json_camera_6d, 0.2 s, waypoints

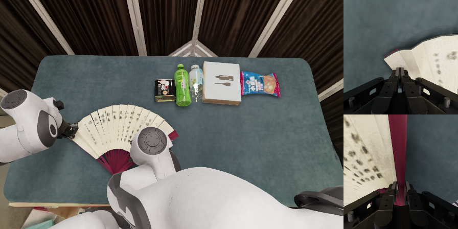R -122 167 756, -24 33 91, 53 83 -16, 15. L -429 90 837, 0 41 91, 94 -31 14, 1. Camera 846, 1 -37 -93
{"right": {"position": [-0.122, 0.167, 0.756], "rotation": [0.815, -0.445, 0.371, 0.529, 0.834, -0.161], "gripper": 0.015}, "left": {"position": [-0.429, 0.090, 0.837], "rotation": [-0.342, -0.858, 0.383, 0.940, -0.313, 0.137], "gripper": 0.001}}

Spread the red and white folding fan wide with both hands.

{"right": {"position": [-0.105, 0.192, 0.757], "rotation": [0.904, -0.294, 0.311, 0.365, 0.908, -0.205], "gripper": 0.000}, "left": {"position": [-0.435, 0.101, 0.837], "rotation": [-0.354, -0.848, 0.394, 0.935, -0.326, 0.140], "gripper": 0.000}}
